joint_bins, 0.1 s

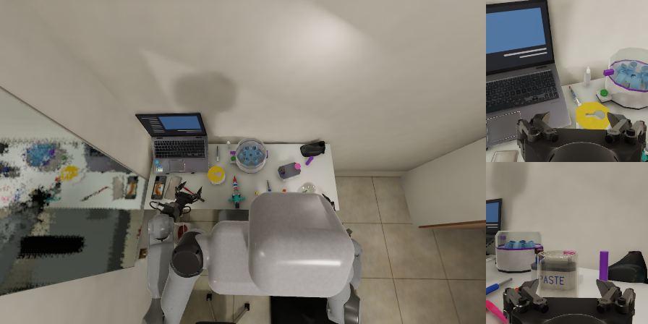R joints 79 -72 -121 75 38 37 -68, 273 -356 93, 86 50 -5, 50 -87 -1, 89. L joints 116 -69 -71 -137 -23 32 32, 300 322 250, 79 -23 -56, -28 -96 0, 89. Camera 29 41 1296, 36 2 -93, 2 -100 -2

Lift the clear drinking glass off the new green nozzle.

128 127 127 127 127 129 128 255 128 128 128 128 128 128 128 255
